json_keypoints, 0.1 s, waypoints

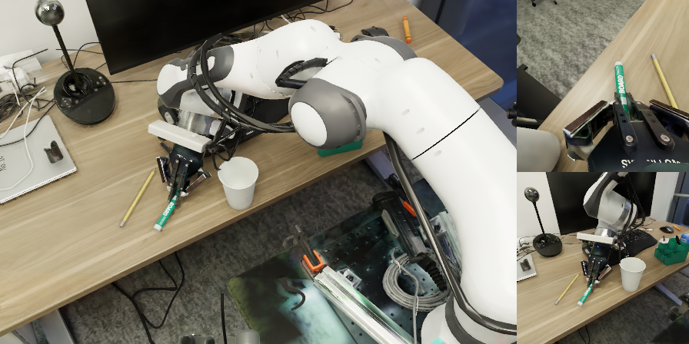R 578 333 23, -42 55 -72, 81 59 -1, 16. Camera -121 463 1048, 53 -26 -80, -46 -89 -1
{"arm": {"points": [628.2, 266.0, 109.3, 563.9, 322.0, 23.0, 592.7, 343.0, 22.6]}}

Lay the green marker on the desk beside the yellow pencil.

{"arm": {"points": [634.1, 266.3, 105.3, 576.8, 331.5, 21.9, 593.2, 342.9, 21.9]}}
